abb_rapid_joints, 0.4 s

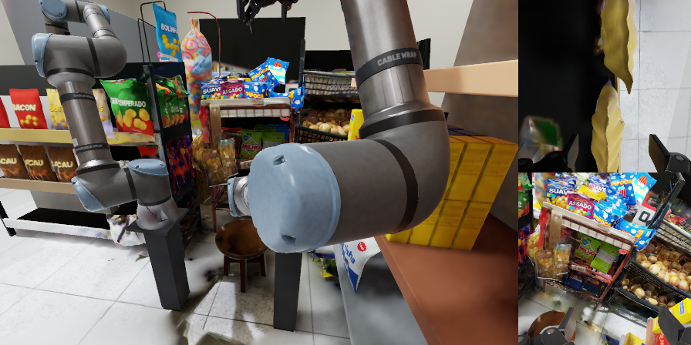R joints 114 -152 92 -82 -105 -12, 50 -157 1084, 81 7 -59, 32 -89 32, 87. L joints 138 -67 38 -61 -82 139, 281 811 948, -10 9 -99, -100 2 10, 74. Camera -631 -252 940, 91 16 -38, 17 -98 0
T_ROB_R: MoveAbsJ [114.4,-152.2,92.1,-82.0,-105.3,-12.2], vmax, fine, tool0;
T_ROB_R: g_MoveTo 87.0;
T_ROB_L: MoveAbsJ [137.5,-67.4,37.6,-60.5,-82.2,138.6], vmax, fine, tool0;
T_ROB_L: g_MoveTo 74.1;

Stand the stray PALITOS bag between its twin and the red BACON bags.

T_ROB_R: g_MoveTo 87.1;
T_ROB_L: MoveAbsJ [137.6,-67.4,38.0,-60.8,-82.2,138.7], vmax, fine, tool0;
T_ROB_L: g_MoveTo 74.0;
